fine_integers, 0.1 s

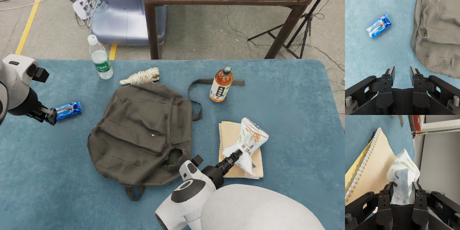R 408 -247 112, 60 -72 -34, 21 -26 94, 36. L 488 322 273, 0 0 -100, -26 -96 0, 30. Camera 243 -37 876, 39 0 -92, -1 -100 0
40796,-24684,11191,18293,6612,4696,3570,48822,32235,27304,-31112,4193,-6,2952

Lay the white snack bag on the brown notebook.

40981,-24564,9586,18271,6693,4674,3580,48818,32254,27303,-31097,4209,8,2957
